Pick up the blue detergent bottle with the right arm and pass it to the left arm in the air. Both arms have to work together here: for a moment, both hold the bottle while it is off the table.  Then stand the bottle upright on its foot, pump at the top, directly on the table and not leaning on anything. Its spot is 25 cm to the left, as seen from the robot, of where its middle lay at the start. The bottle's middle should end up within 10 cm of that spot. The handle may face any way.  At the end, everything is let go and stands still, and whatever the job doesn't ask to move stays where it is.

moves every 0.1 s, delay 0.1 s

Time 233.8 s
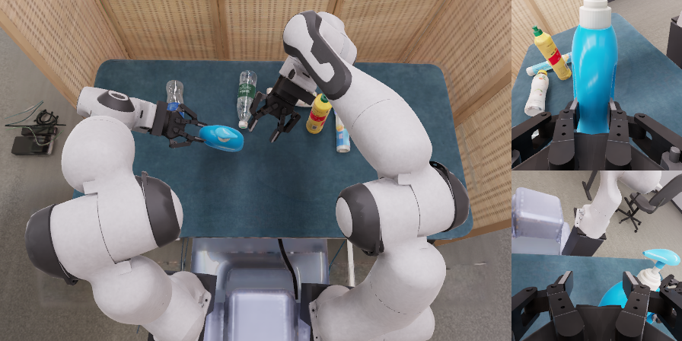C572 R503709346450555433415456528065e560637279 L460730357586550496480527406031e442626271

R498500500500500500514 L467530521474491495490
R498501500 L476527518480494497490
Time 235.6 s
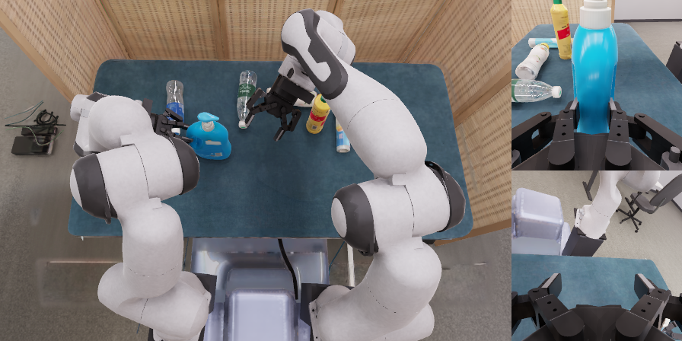C572 R503708346450555433414456527085e558638279 L448746362590542494492501400031e446641295

L498512503
L499510502
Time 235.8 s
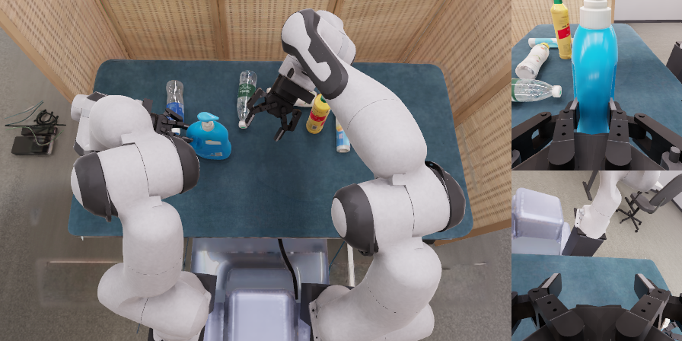C572 R503708346450556433414456527085e558638279 L448747363590542493492501400031e446642296

L499506501
L499503500
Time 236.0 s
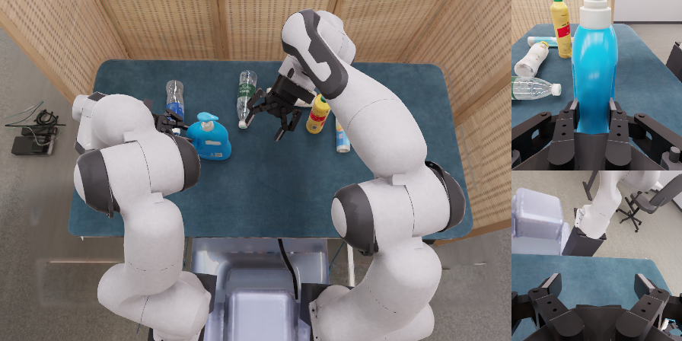C572 R503709346450555433414456527085e558638279 L448748363591542493492500400031e446644298

L500503500
L500502499
